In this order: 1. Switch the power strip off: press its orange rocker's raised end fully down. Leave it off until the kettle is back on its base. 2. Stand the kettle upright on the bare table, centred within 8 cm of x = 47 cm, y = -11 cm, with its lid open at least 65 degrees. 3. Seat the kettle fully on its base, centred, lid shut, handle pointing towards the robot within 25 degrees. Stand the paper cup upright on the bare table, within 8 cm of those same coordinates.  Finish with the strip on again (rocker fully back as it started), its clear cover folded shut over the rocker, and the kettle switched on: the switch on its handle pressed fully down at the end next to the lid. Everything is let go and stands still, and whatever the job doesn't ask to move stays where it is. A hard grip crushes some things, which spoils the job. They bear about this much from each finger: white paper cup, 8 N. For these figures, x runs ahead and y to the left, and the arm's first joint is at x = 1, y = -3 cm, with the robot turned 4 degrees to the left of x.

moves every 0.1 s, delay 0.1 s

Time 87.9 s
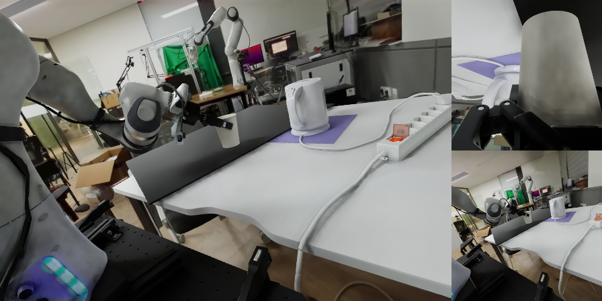C520 R489549440576560524468502595080e367451375

R519497458503512499500
R515496468503510499500
R515497466503510499500
R516497464503511499500
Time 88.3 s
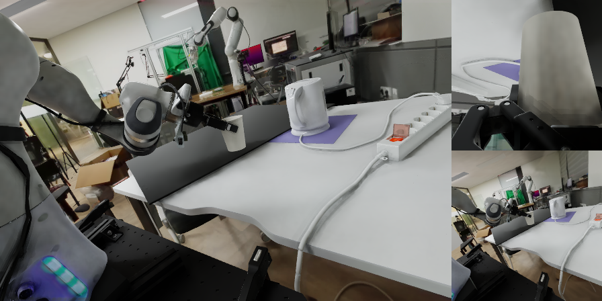C520 R493549430578560518476502597080e367451374

R519498458503512499500
R515497468503510499500
R516497467503510499500
R518498465503511499500
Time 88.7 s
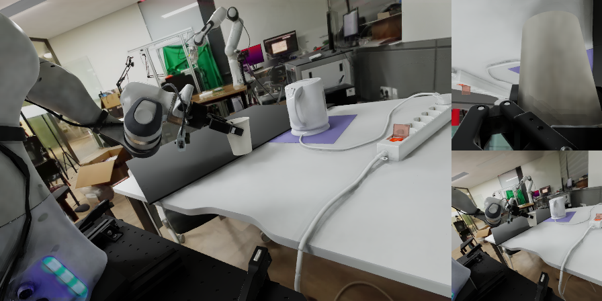C520 R498549418579560510486502599080e367451375

R521499459503512499500
R518498469503510499500
R519500468503510499500e506505506
R519502465503511499500
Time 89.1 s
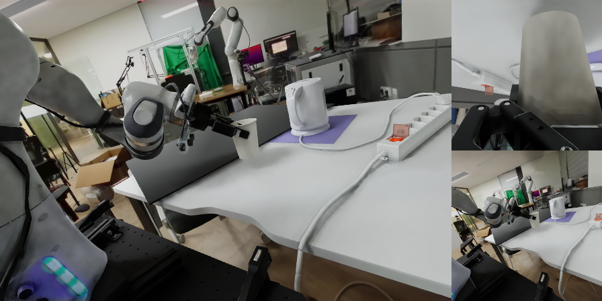C520 R502549409580560503494502600080e368452375

R516503470502509499500
R515506472501508499500
R515508474501507499500
R512510480501506500500
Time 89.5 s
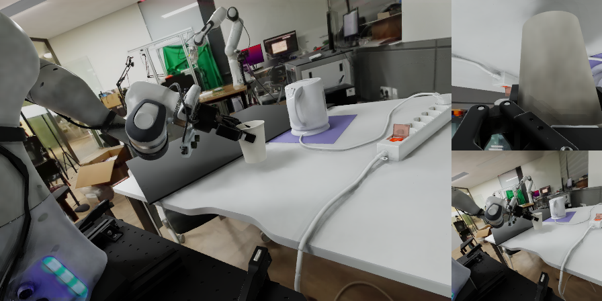C520 R507551399580559496504501600080e369454377

R510512485501505500500
R507512492502503499500
R505513498503502499500
R504514502503501498500
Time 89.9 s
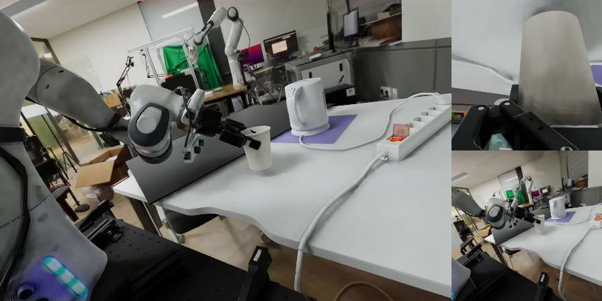C520 R508554394579560492508503600080e371455379

R505512504503501498500
R506511504504501497500
R507510504504501497500
R507507504504501497500
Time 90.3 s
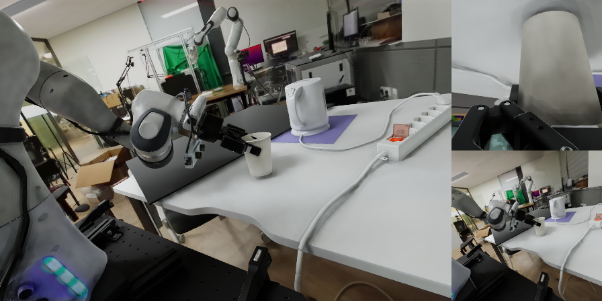C520 R508558394579561492507504600080e372457380

R507506504504501497500
R507506504504501497500
R506506504504501497500
R506506504504501497500
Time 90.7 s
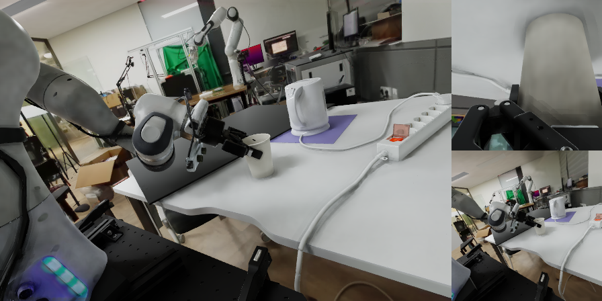C520 R508560394579561492508504600080e373459381

R506506503504501497500
R506505503504501497500
R506504503504501497500
R506502503504501497500
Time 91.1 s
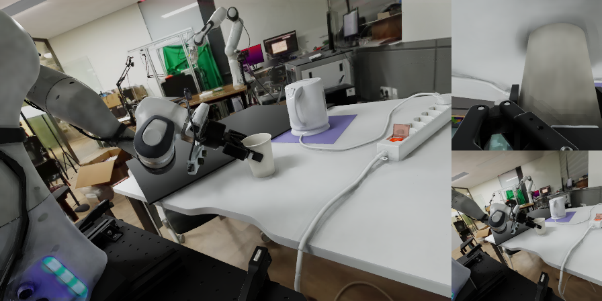C520 R508562394579561492508504600080e374461381

R506500503504501498500
R506500503504501498500e508501505
R506499503504501498500
R505500502503501498500
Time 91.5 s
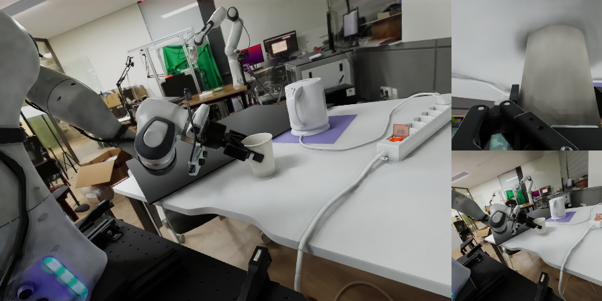C520 R508563394580560492508502600080e374461382

R503500502
hold
Re501499500
Re501498500
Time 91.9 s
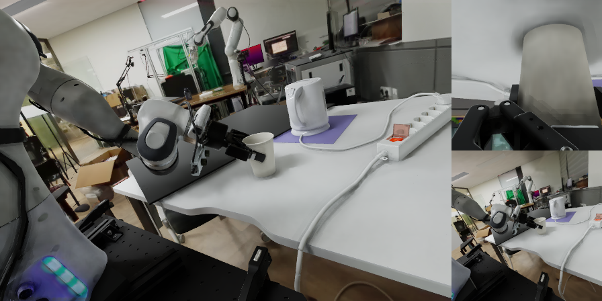C520 R509563395580559493509500600080e375462383

hold
R501496496
R501495496
R500496498
